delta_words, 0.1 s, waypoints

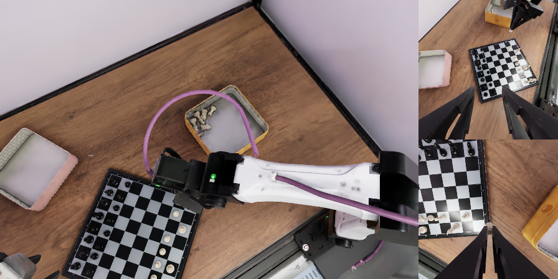R -44 657 114, -28 95 11, 37 0 93, 7. L -295 547 -54, 38 75 55, 83 -2 -56, 43. Camera 750, 1 94 34, 100 -2 0

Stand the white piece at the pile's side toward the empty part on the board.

R left 30 up 12 near 63 tipaway 1 cw 1 tipleft 2 close 5 L left 1 tipaway 0 open 1
